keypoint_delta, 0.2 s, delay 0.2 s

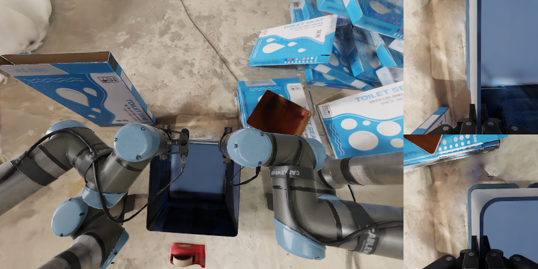R 94 565 151, 2 97 26, -6 26 -96, 7. L -126 565 162, 2 97 26, -5 26 -96, 6. Camera 968, 0 94 33, 100 0 0

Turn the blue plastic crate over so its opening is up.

R503520522498508473498501485 L500520521499501485498508474
